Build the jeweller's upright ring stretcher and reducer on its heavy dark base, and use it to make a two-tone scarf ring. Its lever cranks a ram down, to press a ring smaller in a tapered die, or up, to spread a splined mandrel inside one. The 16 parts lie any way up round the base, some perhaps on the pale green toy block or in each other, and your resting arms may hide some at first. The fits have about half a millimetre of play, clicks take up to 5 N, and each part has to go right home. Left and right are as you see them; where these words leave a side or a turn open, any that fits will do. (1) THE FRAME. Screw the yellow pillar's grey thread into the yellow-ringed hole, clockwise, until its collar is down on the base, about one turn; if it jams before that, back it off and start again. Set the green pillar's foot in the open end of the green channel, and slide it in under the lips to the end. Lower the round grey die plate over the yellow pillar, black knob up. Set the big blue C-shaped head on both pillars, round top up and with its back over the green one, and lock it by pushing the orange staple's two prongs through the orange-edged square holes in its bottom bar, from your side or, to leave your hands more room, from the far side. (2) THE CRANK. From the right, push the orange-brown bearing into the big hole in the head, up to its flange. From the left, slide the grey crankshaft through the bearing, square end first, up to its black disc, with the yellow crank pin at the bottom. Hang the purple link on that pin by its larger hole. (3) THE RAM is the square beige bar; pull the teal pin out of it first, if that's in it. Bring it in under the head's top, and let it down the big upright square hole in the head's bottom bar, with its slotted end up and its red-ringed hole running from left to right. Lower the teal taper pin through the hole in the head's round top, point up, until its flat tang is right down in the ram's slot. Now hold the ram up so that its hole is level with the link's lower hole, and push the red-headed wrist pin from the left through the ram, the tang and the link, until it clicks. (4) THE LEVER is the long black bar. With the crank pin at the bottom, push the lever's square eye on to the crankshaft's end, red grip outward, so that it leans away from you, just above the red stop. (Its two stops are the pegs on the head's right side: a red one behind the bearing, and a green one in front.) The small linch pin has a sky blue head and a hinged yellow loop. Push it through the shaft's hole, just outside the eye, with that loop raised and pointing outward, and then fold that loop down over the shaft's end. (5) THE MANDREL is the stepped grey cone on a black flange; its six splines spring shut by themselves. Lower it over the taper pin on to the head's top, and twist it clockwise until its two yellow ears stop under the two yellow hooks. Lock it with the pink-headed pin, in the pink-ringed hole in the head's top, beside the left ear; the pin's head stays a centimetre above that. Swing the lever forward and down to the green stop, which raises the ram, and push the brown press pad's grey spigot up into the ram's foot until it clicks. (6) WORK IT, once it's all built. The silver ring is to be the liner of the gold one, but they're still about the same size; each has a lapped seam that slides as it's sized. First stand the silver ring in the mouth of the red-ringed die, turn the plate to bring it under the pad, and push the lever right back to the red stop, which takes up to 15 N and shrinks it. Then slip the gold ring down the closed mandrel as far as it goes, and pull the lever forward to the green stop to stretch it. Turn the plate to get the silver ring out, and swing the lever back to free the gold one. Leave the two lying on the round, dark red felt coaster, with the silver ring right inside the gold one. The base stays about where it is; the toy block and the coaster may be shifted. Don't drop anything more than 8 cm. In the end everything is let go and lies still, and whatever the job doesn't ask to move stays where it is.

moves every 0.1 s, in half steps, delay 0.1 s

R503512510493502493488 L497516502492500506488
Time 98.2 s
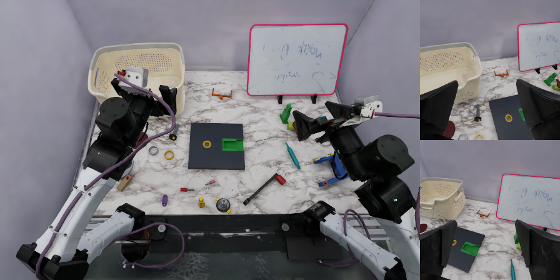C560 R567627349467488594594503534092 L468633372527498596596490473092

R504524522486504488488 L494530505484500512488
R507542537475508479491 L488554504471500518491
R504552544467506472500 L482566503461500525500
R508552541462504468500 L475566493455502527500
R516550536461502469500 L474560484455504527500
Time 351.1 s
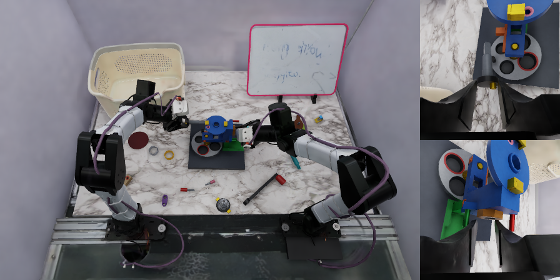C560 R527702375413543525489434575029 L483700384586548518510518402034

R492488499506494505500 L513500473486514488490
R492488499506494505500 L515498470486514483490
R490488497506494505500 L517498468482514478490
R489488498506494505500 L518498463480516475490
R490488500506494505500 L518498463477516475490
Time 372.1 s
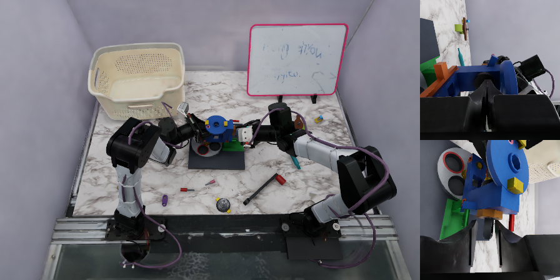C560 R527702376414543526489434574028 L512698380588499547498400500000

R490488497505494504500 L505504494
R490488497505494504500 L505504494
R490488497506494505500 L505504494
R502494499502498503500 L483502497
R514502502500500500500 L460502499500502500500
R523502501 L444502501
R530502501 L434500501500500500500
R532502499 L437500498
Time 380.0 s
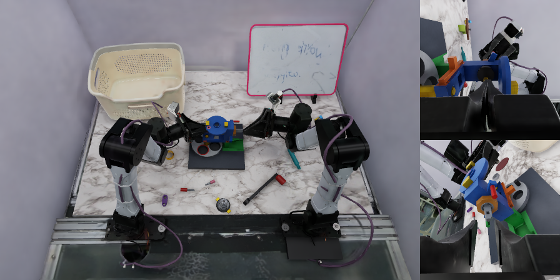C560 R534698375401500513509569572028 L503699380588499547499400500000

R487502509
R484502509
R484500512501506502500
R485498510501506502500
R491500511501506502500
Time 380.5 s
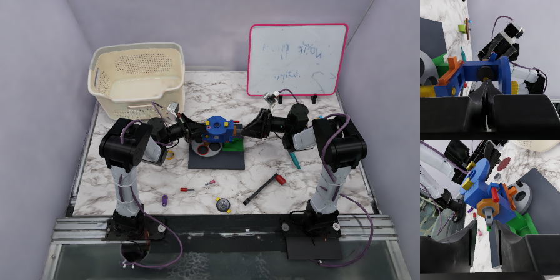C560 R531699375401500512508569572028 L503699380588499547499400500000

R497500512501508502500
R501500512500508500500
R501500512500508500500
R501500509500506500500
R500500507
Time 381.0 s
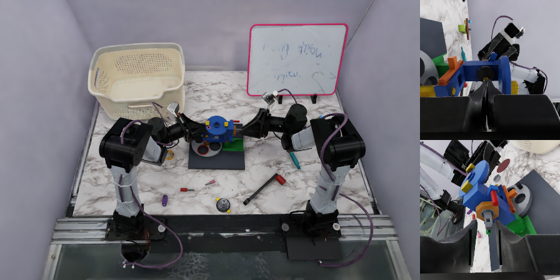C560 R530699375401499513509569572028 L503699380588499547499400500000

R501500504
hold
hold
R500500500500500500495
R502500499500500500495
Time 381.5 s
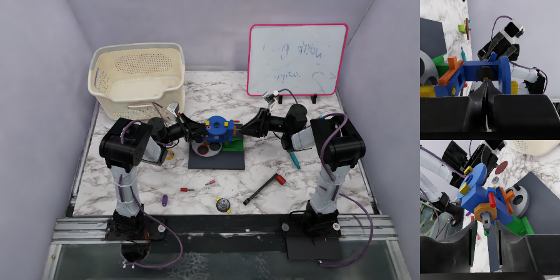C560 R530699376401499515510569572028 L503699380588499547499400500000

R502500499500500500490
R502500499500500500490
R500500497500500500490
R502500499500500500491
R502500499500500500493
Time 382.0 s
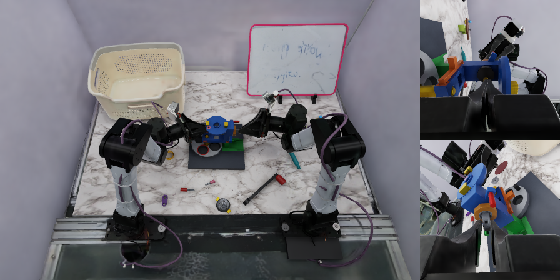C560 R530699376401499515510569572012 L503699380588499547499400500000

R500500497500500500494
R500500497500500500495
R500500497500500500495
R500500497500500500505
hold
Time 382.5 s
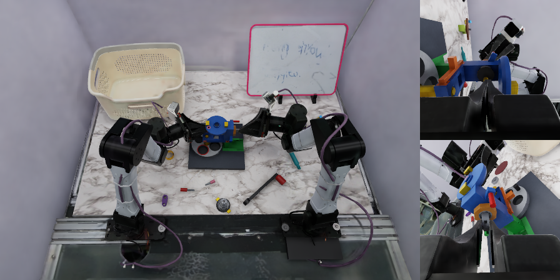C560 R530699376401499515510569572012 L503699380588499547499400500000

hold
hold
R500500497529500496500
R502498496560500491500
R501498494587500487500
R501500494600502485500
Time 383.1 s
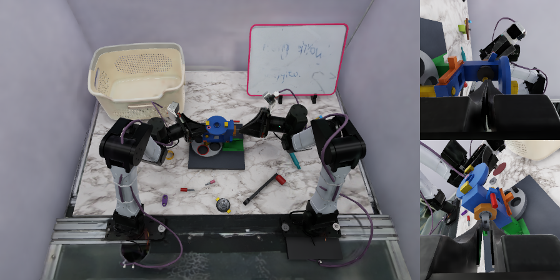C560 R531698376401499515512554583012 L503699380588499547499400500000

R500502497606502483500
R502504499608502482500
R502504499610502482500
R503506500610504482500
R503506500610504482500
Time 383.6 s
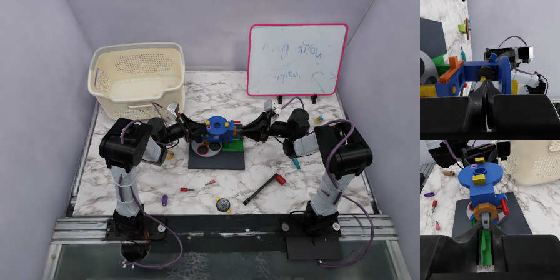C560 R530698374401499514514495599012 L503699380588499547499400500000

R504506502610504482500
R504506502610504482500
R504506502610504482500
R503504505582504488500
R505504506553504492500
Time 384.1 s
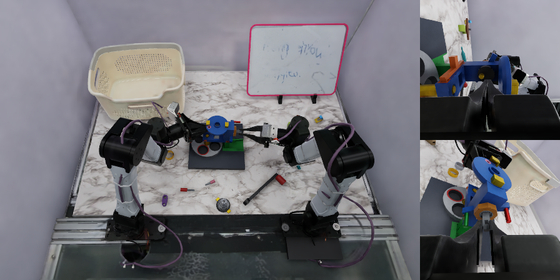C560 R530699373401499513510436576012 L503699380588499547499400500000

R503504508526504496500
R503504508515504497500
R503504508509504499500
R503504508506504498500
R503504508
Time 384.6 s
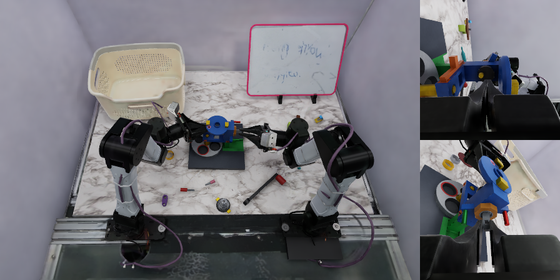C560 R530699374401500512509428569012 L503699380588499547499400500000

R502502506
R502504506
R501502504
R501502504
R501502504
